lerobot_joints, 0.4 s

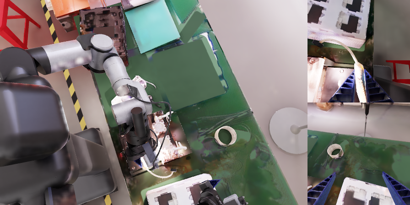R joints -28 -97 26 -110 -74 34 -63, 503 -373 259, 75 14 -64, 19 -98 0, 101. L joints -70 24 -56 -103 74 67 85, 261 -176 181, -11 -64 -76, -97 -9 22, 20. Camera 295 -198 1122, 9 25 -96, 94 -35 0
{"right_j1.pos": -28.1, "right_j2.pos": -96.9, "right_j3.pos": 26.1, "right_j4.pos": -109.7, "right_j5.pos": -74.0, "right_j6.pos": 34.1, "right_j7.pos": -62.8, "right_grip.pos": 98, "left_j1.pos": -69.7, "left_j2.pos": 24.4, "left_j3.pos": -56.2, "left_j4.pos": -103.4, "left_j5.pos": 74.3, "left_j6.pos": 66.8, "left_j7.pos": 85.0, "left_grip.pos": 20}

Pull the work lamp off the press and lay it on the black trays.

{"right_j1.pos": -28.1, "right_j2.pos": -96.9, "right_j3.pos": 26.1, "right_j4.pos": -109.7, "right_j5.pos": -74.0, "right_j6.pos": 34.1, "right_j7.pos": -62.8, "right_grip.pos": 99, "left_j1.pos": -79.6, "left_j2.pos": 28.8, "left_j3.pos": -48.2, "left_j4.pos": -111.6, "left_j5.pos": 79.3, "left_j6.pos": 76.5, "left_j7.pos": 75.3, "left_grip.pos": 0}
